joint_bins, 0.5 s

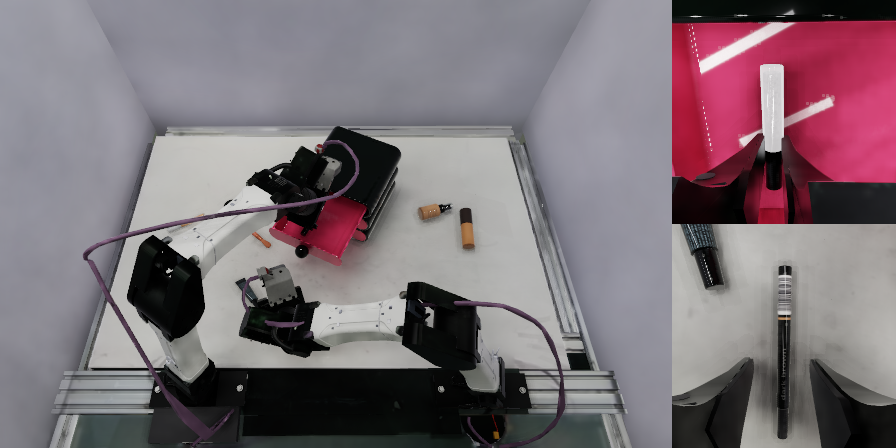R joints 80 118 79 -27 34 51, 151 126 39, 62 25 -75, 37 -93 -1, 40. L joints -35 103 87 -44 -4 -7, 352 70 150, 45 -23 -86, -46 -89 -1, 14. Camera -147 7 965, 51 0 -86, 0 -100 0

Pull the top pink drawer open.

128 132 124 136 129 128 115 128 128 128 128 128 128 0
